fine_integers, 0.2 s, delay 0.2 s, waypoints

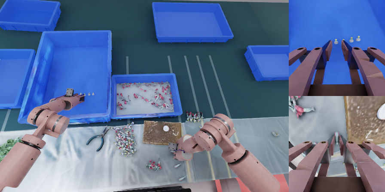R 443 -91 19, 1 -1 -100, 95 -31 1, 11. L 748 379 27, 59 -7 -80, -13 -99 -2, 25. Camera 388 105 755, 43 -8 -90, -6 -100 6
44302,-9120,1895,25286,18431,-42,1148,74793,37907,2657,29497,-2039,9774,2479

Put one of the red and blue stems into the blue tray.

44317,-9013,2857,25392,18326,1,0,74488,37750,3581,29436,-2082,9791,2618
